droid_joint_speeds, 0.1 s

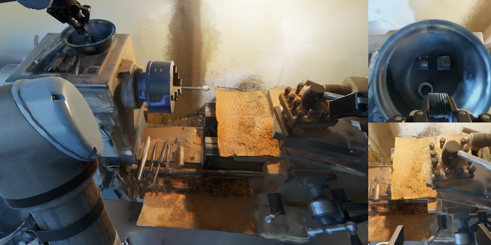R joints -73 -54 -111 -76 81 17, 383 -315 435, 50 -2 -87, -3 -100 0, 88. L joints -67 -119 -53 -75 83 21, 793 400 399, 40 4 -91, 1 -100 -4, 25. Camera 89 -4 758, 63 5 -77, 6 -100 -2

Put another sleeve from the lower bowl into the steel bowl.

[0.00, 0.00, 0.00, 0.00, 0.00, 0.00, 0.00, -0.06, -0.17, 0.00, 0.18, 0.03, -0.05, 1.00]
